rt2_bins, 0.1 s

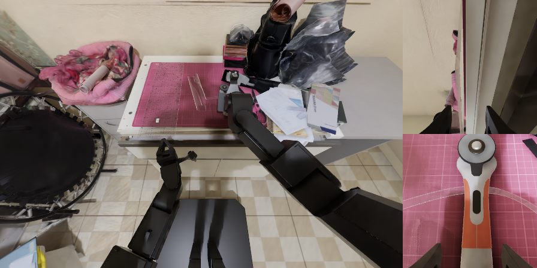R 620 -88 53, 69 2 -72, 0 -100 -3, 48. L 457 167 -5, 95 32 -2, -2 -1 -100, 27. Base. Camera 218 24 483, 50 -1 -87, 0 -100 1

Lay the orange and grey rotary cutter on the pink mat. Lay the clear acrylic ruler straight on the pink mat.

0 127 128 130 128 127 127 129 127 128 128 128 128 128 184 128 128 128
